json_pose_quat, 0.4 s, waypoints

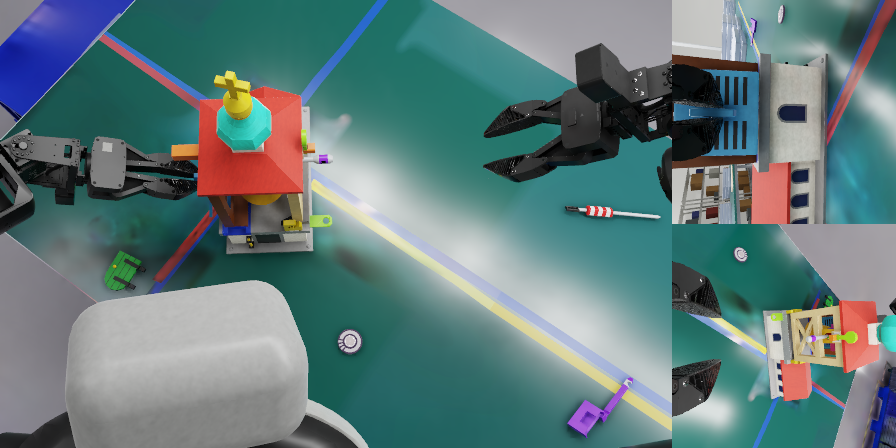R 445 -300 292, 1 71 -70, 100 -2 0, 42. L 430 129 148, 9 -90 -42, 100 10 0, 8. Camera 78 -111 1114, 29 2 -96, 6 -100 0
{"right": {"position": [0.445, -0.300, 0.292], "rotation": [0.272, -0.658, -0.646, -0.274], "gripper": 0.042}, "left": {"position": [0.430, 0.129, 0.148], "rotation": [0.398, 0.567, 0.626, -0.360], "gripper": 0.008}}

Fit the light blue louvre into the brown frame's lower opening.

{"left": {"position": [0.430, 0.125, 0.148], "rotation": [0.397, 0.568, 0.626, -0.358], "gripper": 0.000}}
